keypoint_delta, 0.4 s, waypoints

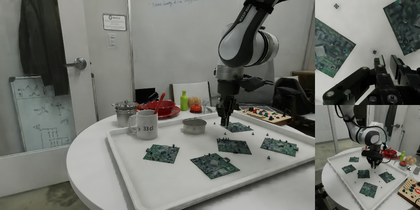R 250 245 658, 0 100 2, -68 2 -74, 13. Camera 305, 0 25 97, 100 2 0

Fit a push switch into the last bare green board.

R514496594496501493508500494
